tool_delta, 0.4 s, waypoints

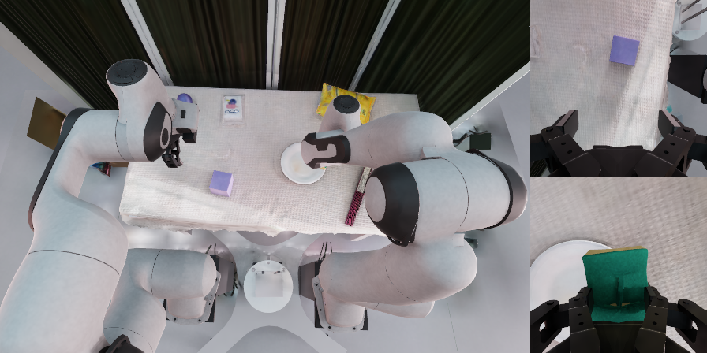R 219 988 436, 0 100 0, 91 0 -42, 48. L -231 743 345, 2 100 2, -2 2 -100, 85. Camera 1060, 1 94 33, 100 -1 0

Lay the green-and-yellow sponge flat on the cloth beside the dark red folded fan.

R541558504500500491460
